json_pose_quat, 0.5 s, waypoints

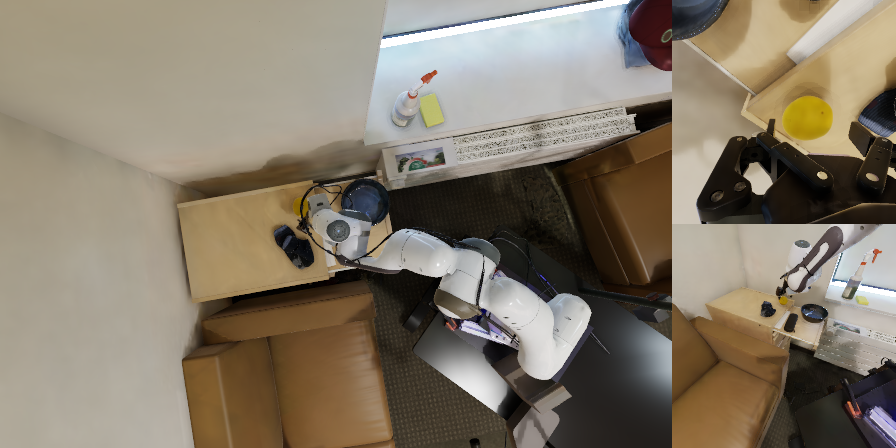R 818 110 63, 45 0 -89, -5 100 -3, 89. Camera 624 148 1579, 5 -4 -100, -81 -58 -2
{"arm": {"position": [0.818, 0.110, 0.063], "rotation": [0.232, -0.028, 0.972, -0.006], "gripper": 0.089}}

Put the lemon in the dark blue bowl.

{"arm": {"position": [0.852, 0.111, 0.012], "rotation": [0.240, -0.030, 0.970, -0.007], "gripper": 0.090}}
